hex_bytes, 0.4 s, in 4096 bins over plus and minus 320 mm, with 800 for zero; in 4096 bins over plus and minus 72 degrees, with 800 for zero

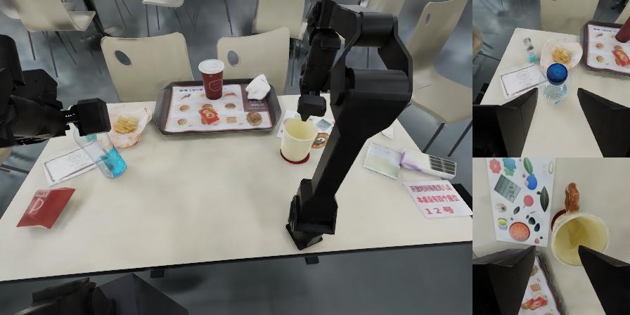R 189 409 495, 0 100 1, -22 0 -98, 55. L -341 339 354, -15 75 65, 97 -1 23, 52. Camera 547, 0 78 63, 100 0 0

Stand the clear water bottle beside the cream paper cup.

80080080080080080059982B800878800804800538
